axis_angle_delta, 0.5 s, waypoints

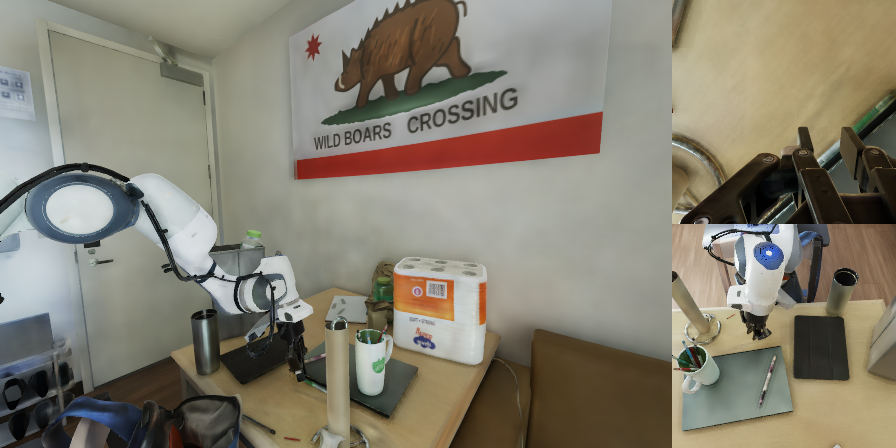R 699 -66 61, 6 -22 -97, 77 63 -10, 28. Camera 230 -623 568, 74 66 -11, 66 -75 -2

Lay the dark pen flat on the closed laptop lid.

position: -13.5 -2.9 -0.4; rotation: -0.06 0.22 -0.97 29.2
